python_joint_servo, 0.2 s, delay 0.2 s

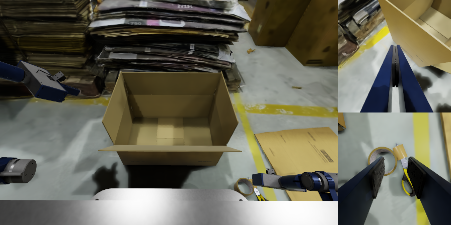R joints -115 68 106 -120 24 82 6, 365 -431 144, 29 -5 -96, -15 -99 1, 34. L joints -124 -76 94 -112 -34 107 24, 611 383 485, 52 -32 -79, -66 -73 -14, 0. Torso joints 11. Base. Camera 117 1 924, 66 0 -75, 0 -100 0
right.servo_j([-2.012, 1.195, 1.856, -2.098, 0.421, 1.425, 0.103])
right.gripper.move(0.034)
left.servo_j([-2.162, -1.328, 1.635, -1.958, -0.594, 1.874, 0.414])
left.gripper.move(0.000)
torso.move(0.011)
base.move(0.000, 0.000, 0.000)

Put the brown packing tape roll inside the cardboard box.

right.servo_j([-2.011, 1.195, 1.845, -2.074, 0.418, 1.398, 0.092])
right.gripper.move(0.035)
left.servo_j([-2.165, -1.316, 1.617, -1.940, -0.603, 1.863, 0.433])
